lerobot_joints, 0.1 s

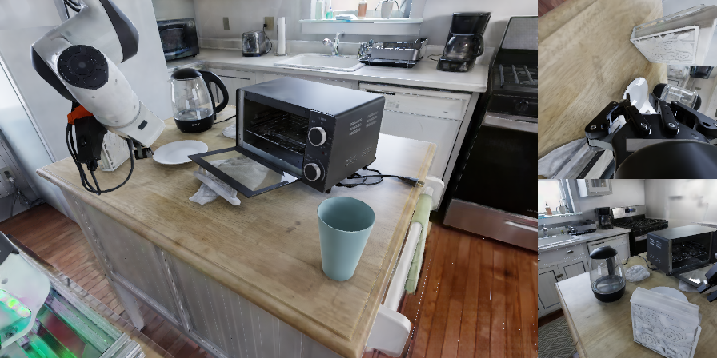R joints 12 -10 -7 -163 111 153 -56, 415 83 103, 52 49 -70, 47 53 71, 46. Camera -9 -562 415, 72 45 -53, 51 -86 -4
{"j1.pos": 12.1, "j2.pos": -10.1, "j3.pos": -7.1, "j4.pos": -162.6, "j5.pos": 111.0, "j6.pos": 153.1, "j7.pos": -56.2, "grip.pos": 52}

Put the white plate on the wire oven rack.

{"j1.pos": 9.3, "j2.pos": -5.1, "j3.pos": -10.2, "j4.pos": -162.4, "j5.pos": 122.5, "j6.pos": 144.7, "j7.pos": -69.2, "grip.pos": 43}
